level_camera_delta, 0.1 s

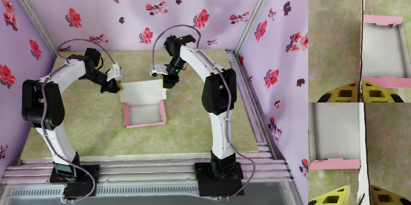R 42 698 551, -36 93 -10, -11 6 99, 18. L -161 700 534, 71 71 3, 11 -7 -99, 1. Camera 848, -1 84 54, 100 1 0

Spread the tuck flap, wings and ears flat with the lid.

R498502504500500500489 L500500500500500500499
